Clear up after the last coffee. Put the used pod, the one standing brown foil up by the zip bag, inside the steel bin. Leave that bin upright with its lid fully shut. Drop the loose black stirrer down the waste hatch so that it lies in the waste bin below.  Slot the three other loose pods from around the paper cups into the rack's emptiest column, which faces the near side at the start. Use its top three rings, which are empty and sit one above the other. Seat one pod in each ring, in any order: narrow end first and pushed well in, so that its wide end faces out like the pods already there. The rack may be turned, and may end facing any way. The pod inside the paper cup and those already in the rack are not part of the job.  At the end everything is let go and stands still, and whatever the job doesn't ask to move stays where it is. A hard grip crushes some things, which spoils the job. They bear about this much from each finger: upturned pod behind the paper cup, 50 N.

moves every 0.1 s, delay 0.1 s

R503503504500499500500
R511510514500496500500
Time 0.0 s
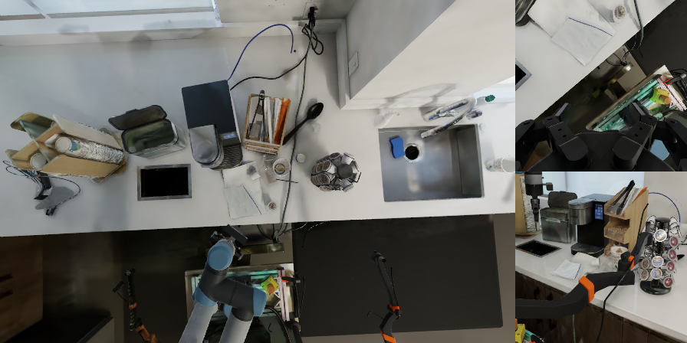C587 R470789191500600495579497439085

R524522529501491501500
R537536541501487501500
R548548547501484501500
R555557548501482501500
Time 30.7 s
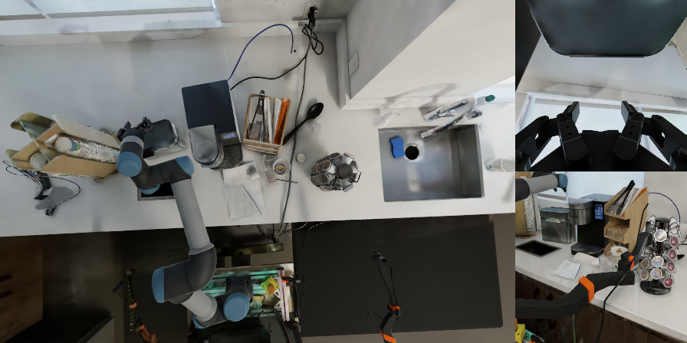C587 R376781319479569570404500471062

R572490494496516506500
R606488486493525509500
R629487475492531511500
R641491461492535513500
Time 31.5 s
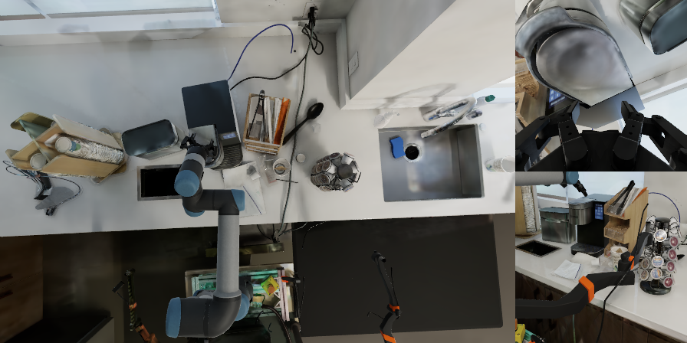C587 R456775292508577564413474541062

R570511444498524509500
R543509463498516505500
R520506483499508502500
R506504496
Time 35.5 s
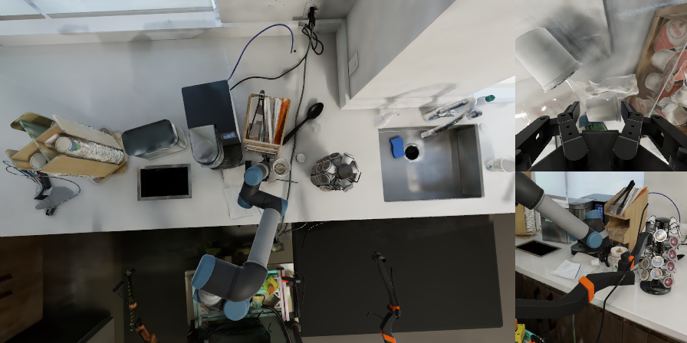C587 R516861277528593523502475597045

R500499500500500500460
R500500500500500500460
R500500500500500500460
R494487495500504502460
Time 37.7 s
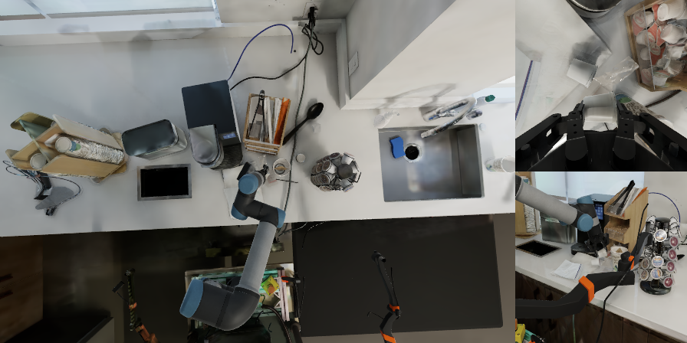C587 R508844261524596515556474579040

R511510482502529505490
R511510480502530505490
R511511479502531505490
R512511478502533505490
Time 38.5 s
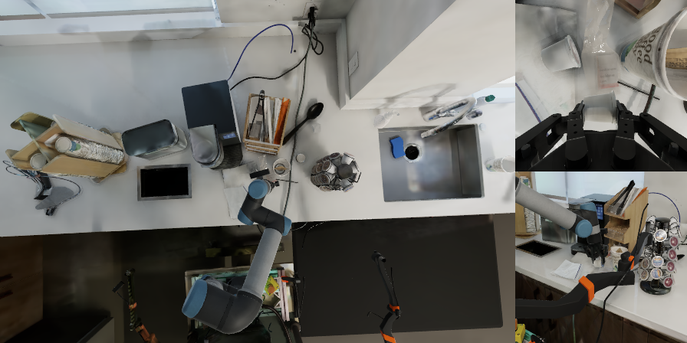C587 R515852247519598502597481514039

R509510477501533502490
R508509478501532502490
R508509479500530502490
R507508481500529502490
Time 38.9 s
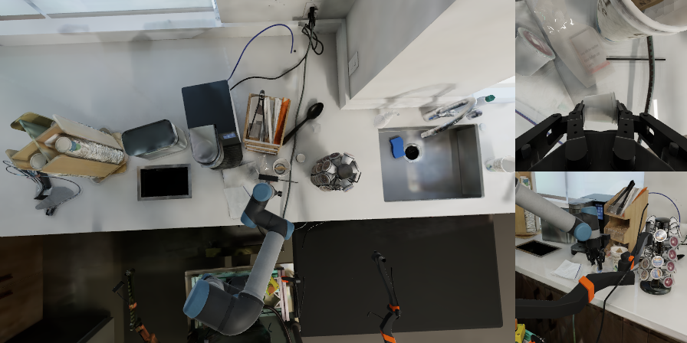C587 R518855239516599496595484474039

R506508482500526501490
R505507483500524500490
R504506484500521500490
R504504487500519500490
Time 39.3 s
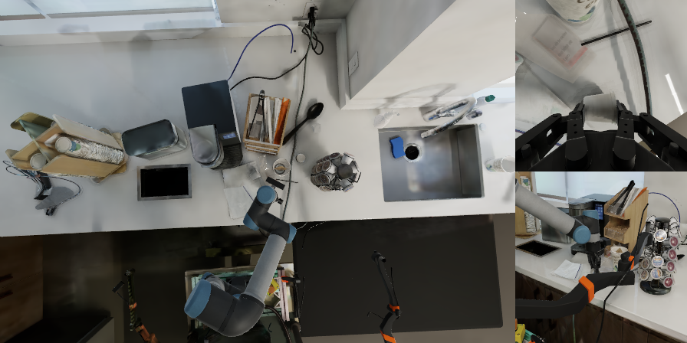C587 R519858234513599491583484447039

R503504489500515500490
R503502492500511500490
R502502494500507500490
R502500497500503500490
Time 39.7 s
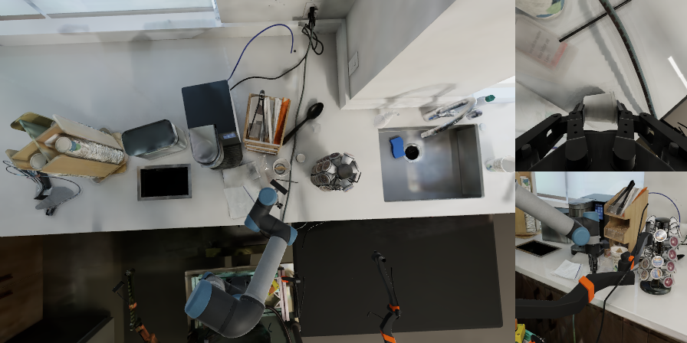C587 R520859231512599490574484435039

hold
hold
hold
hold
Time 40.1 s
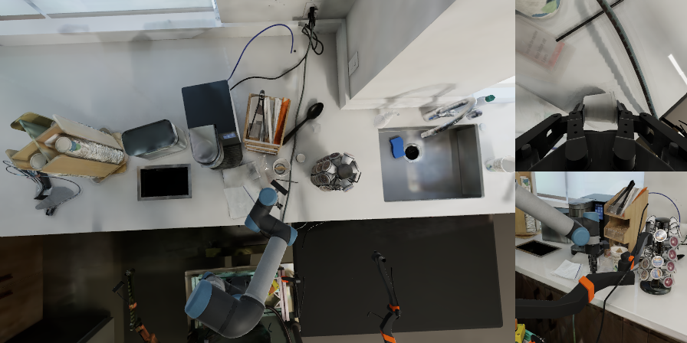C587 R520859230512599489574484435039

hold
hold
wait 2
R500500500500500500540
R499500500500500500540
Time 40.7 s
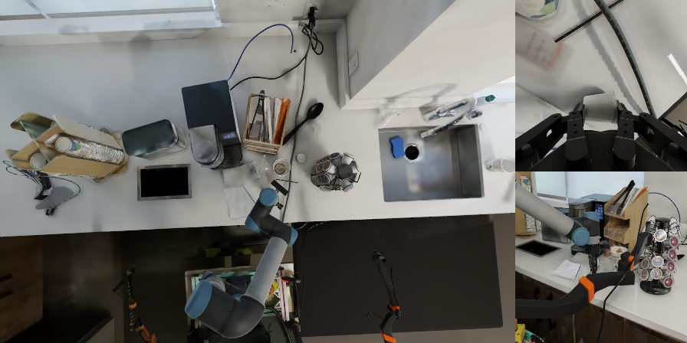C587 R520859230512599490574484434039

R501496499501500502540
R502492498503499504533
R504488497504499505521
R504488497504498505509
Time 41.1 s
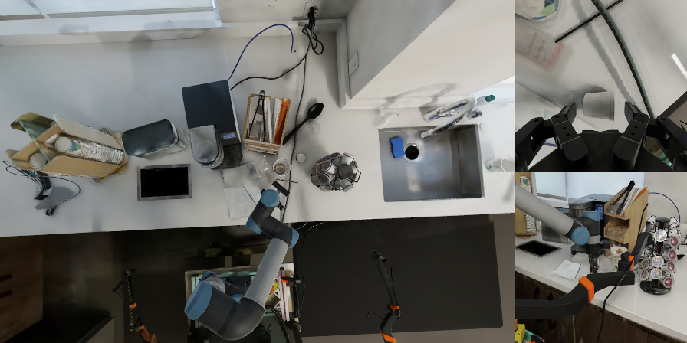C587 R521857230508599492575489434080

R504488497504499504500
R504489497504498505500
R503488497504499505500
R504488497504498505500
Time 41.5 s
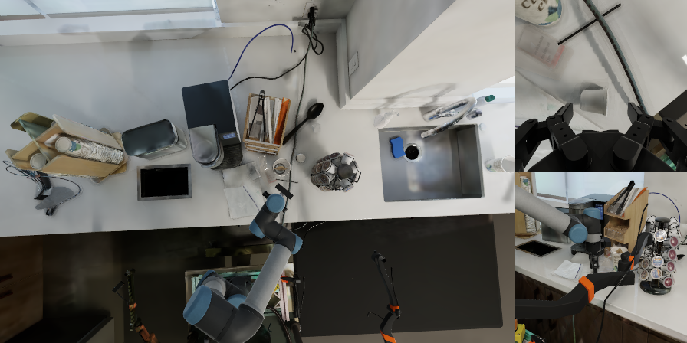C587 R522853228502600497576497436080

R503492499503477503500
R502497500501455501500
R500500500500439500500
R500500500500439500500
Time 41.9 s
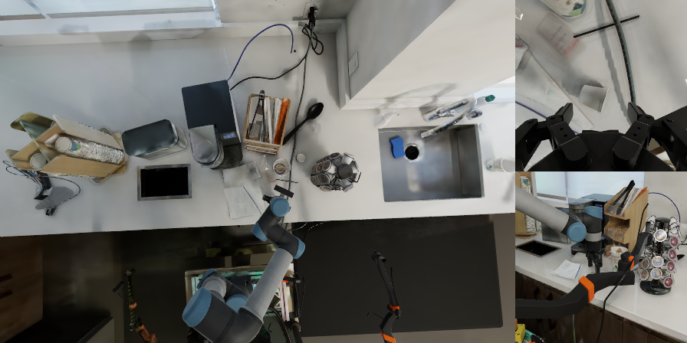C587 R523851228500600500596500474080

R499500500500439500500
R499501501500439500500
R500501500500439500500
R500501501500439500500
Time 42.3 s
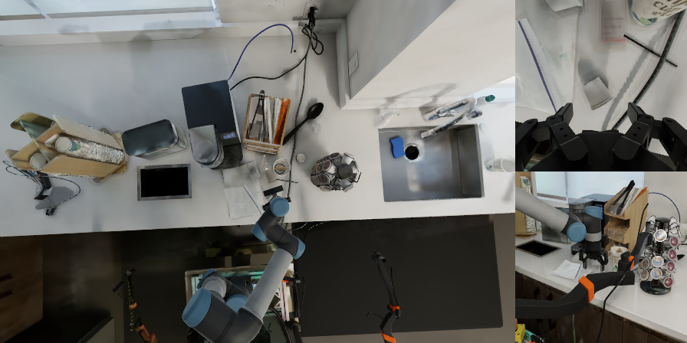C587 R523851228500600500588500548080

R500500501500461500500
R499500501500483500500
hold
hold
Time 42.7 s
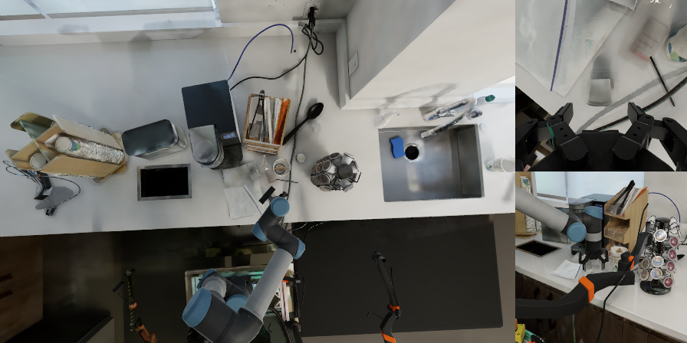C587 R522851228499600500567500574080

R499503501500499502500
R498509499502499506500
R496517496504498513500
R495523494508498520500
R495525494511498525500
R496522495515500526500
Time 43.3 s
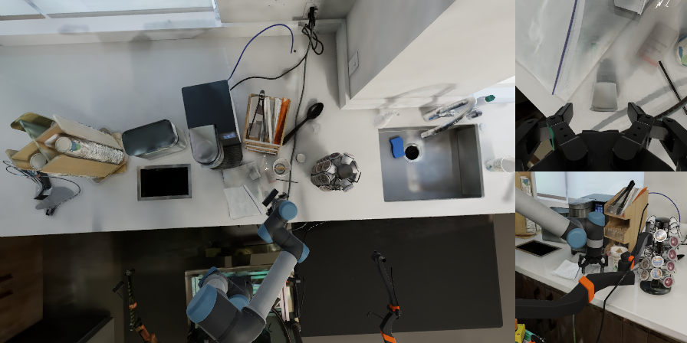C587 R521857226478597508564508576080

R498516498518501526500
R501510500521503524500
R505505502522504521500
R508501502521506516500
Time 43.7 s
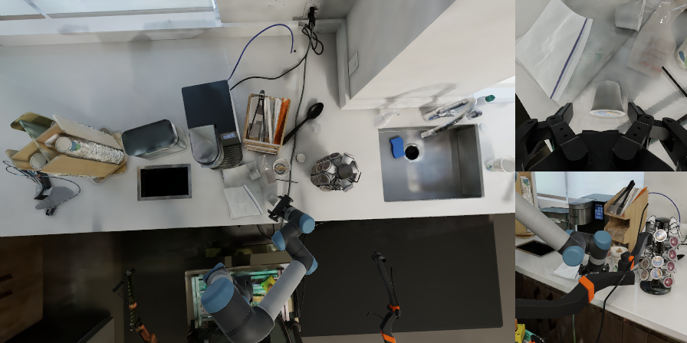C587 R521861226452582532564507577080

R509498502517505512500
R507498501511504508500
R503500500504502504500
R500502500
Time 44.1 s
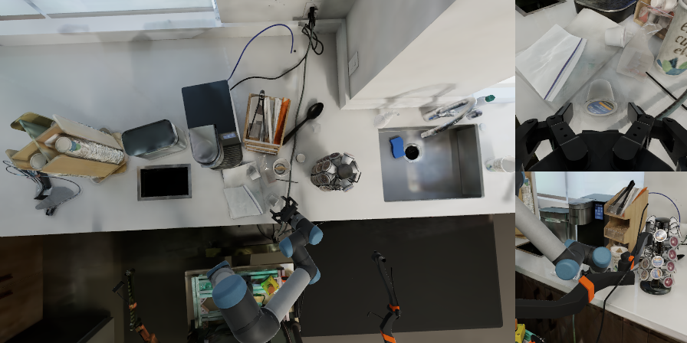C587 R524860227446569548567502574080

R499502500
R499502500
hold
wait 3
R500500500500500500460
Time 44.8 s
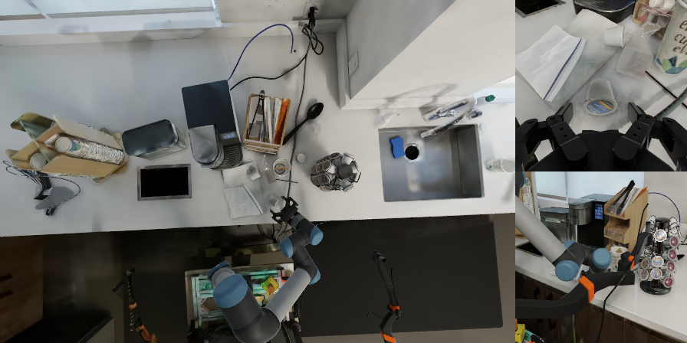C587 R524860227446569547568503574080

R500500500500500500460
R500500500500500500460
R500500500500500500460
R500500500500500500460
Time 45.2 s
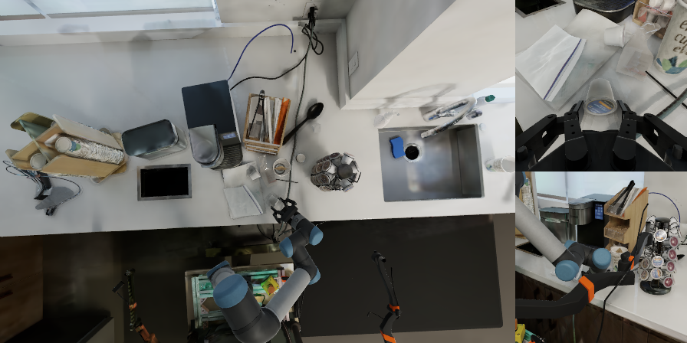C587 R524860227446569547568503574046

R500500500500500500460
R500496499500500500460
R500492498500500500460
R500488498
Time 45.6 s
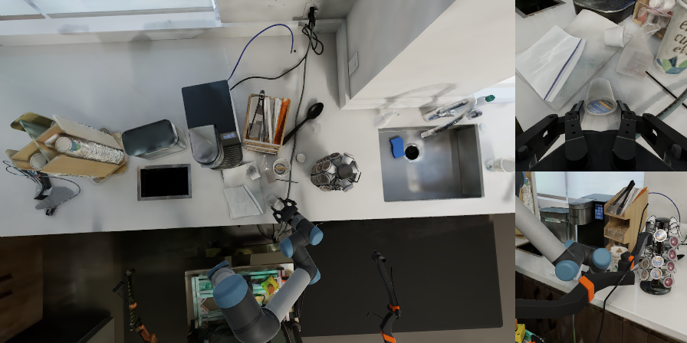C587 R523859226445569547568503574046

R502487498
R503486498
R503486498
R503485498
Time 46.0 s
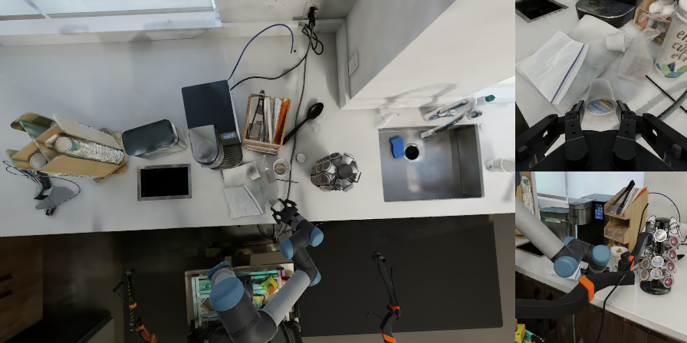C587 R523856226445569547567503574046

R504485498
R504489499
R504494500
R503497500
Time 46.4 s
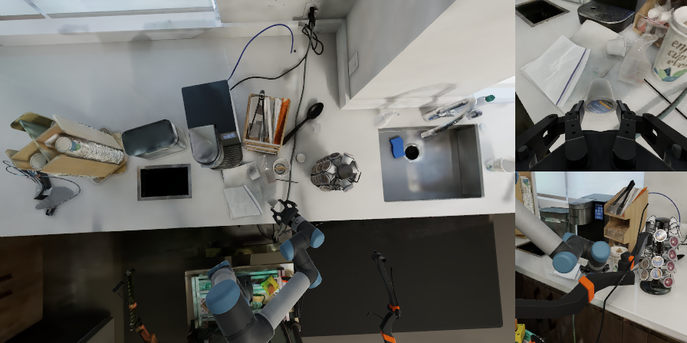C587 R523853225445569547567503574046

R503497500
R503497500
R503499500
R502499500
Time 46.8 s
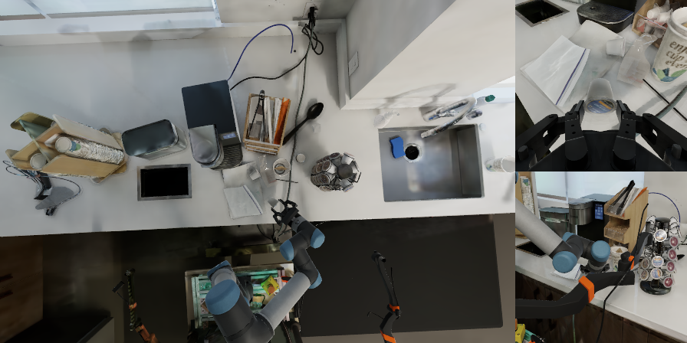C587 R523852225446569547568503574046

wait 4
R501500501
R505499501498502499490
R510497502496505498490
R516495503494509498490
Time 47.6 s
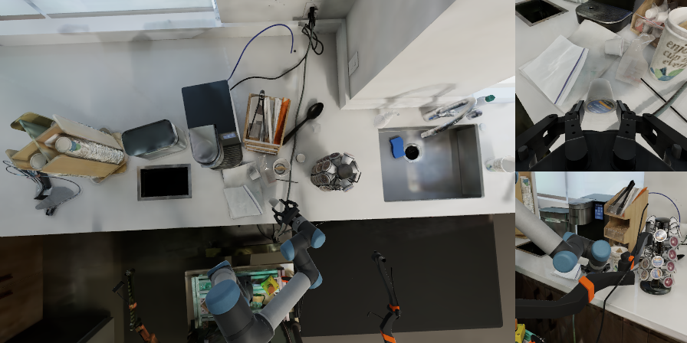C587 R526852225448571547569503572046

R521492505493511497490
R526489506492514497490
R531486506491517496490
R534483507491520496490
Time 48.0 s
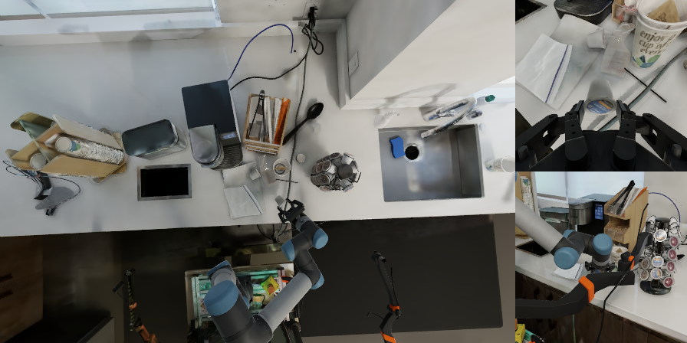C587 R534848227458577548580507559046

R537480507492523495490
R539476508493525495490
R540473507494526495490
R541470507495527496490
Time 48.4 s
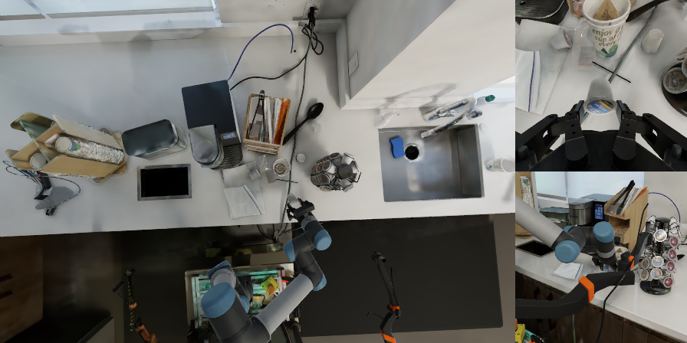C587 R549840229478584550595506531046

R540467507497528496490
R539465507500529496490
R537463506502528496490
R534464505503526497490
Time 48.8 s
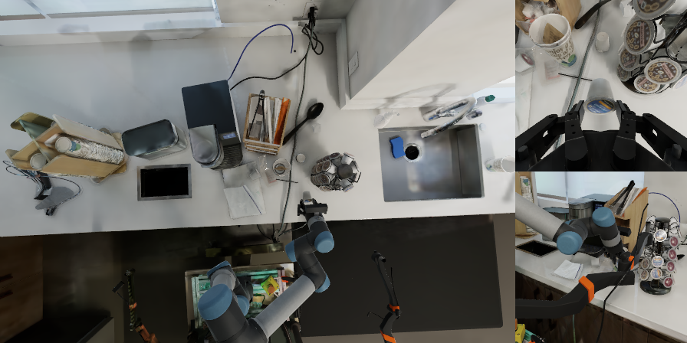C587 R563828231500585552600502496046

R531464504504524497490
R527466503505522498490
R522469503505520498490
R517474502505516499490
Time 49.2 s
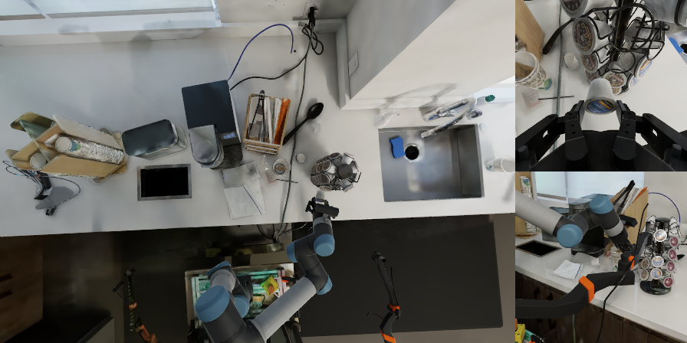C587 R574816232518582554595500468046

R513480502504512499490
R507487501503507499490
R503494501501503499490
R499498501
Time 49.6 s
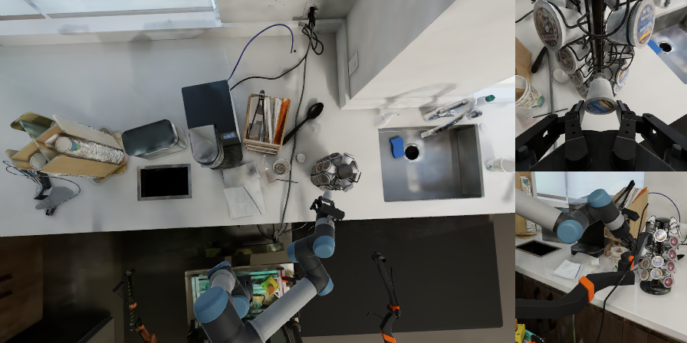C587 R578811232525580554590500457046

R498500501
R498500502
R498500502
hold
hold
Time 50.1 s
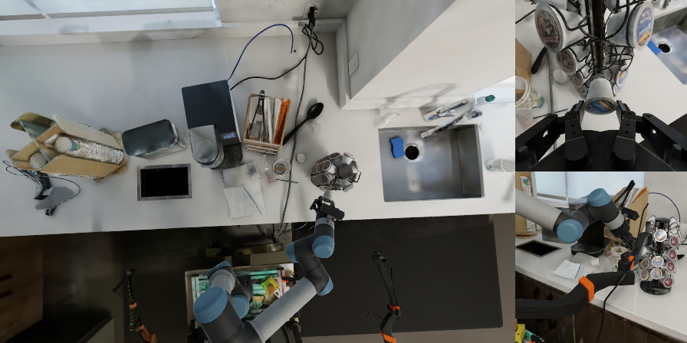C587 R578811232525580554591500458046

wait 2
R506504512500499500490
R516511534500497500490
R520516543500496501490
R513512529
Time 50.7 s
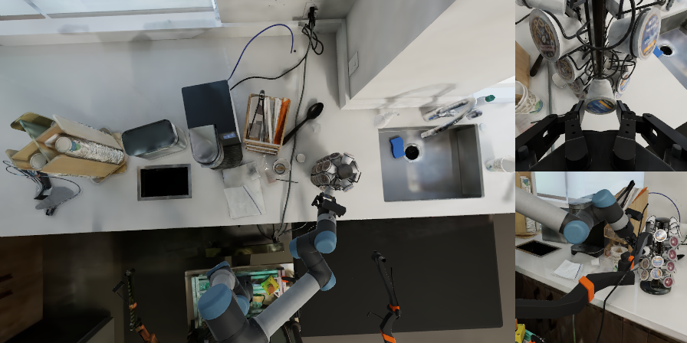C587 R582814241524580555592500460046

R504505509
hold
hold
hold
R500500500500500500514
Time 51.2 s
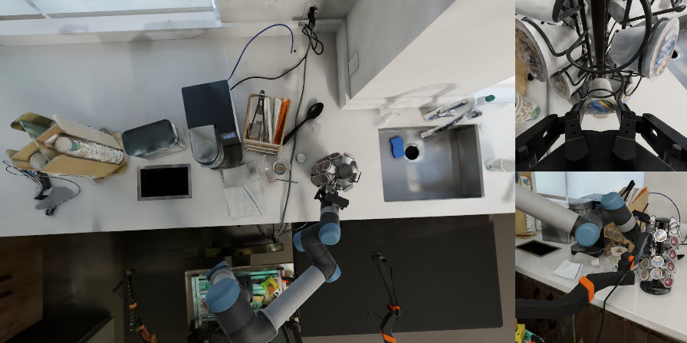C587 R583815243523580555592501461046

R500500500500500500510
R498501496500500500510
R496502492500500500505
R495502488
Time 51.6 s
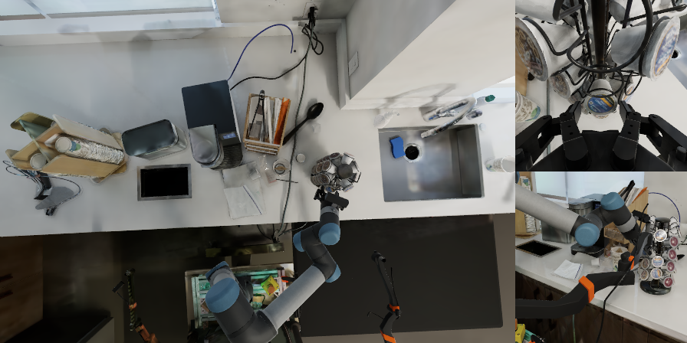C587 R582815243523580555592501461056

R496502487
R498501491
R499500495
R497499500
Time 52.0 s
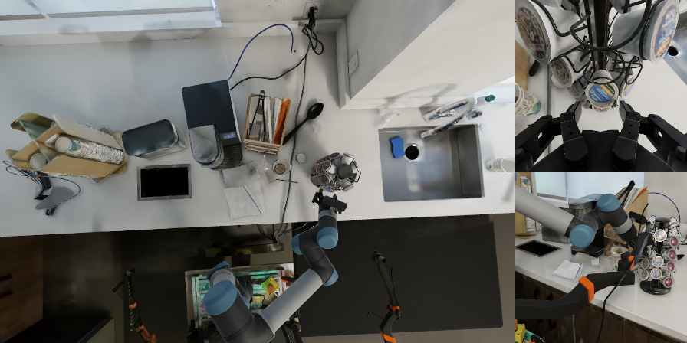C587 R581816240522580555592501461056

R492499501
R489499503
R488499503
R488500504
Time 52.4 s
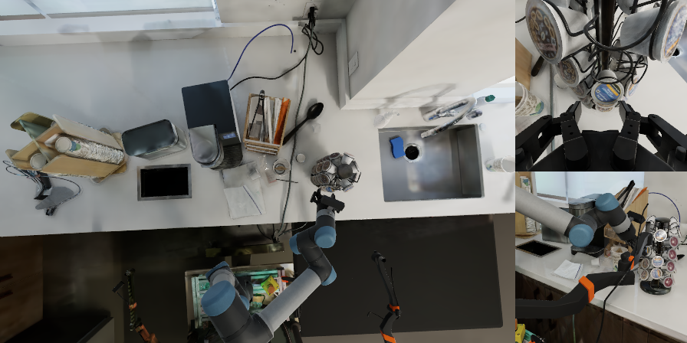C587 R578816241523580555592501461056

R488500504
R491501506
R494501507
R498502507
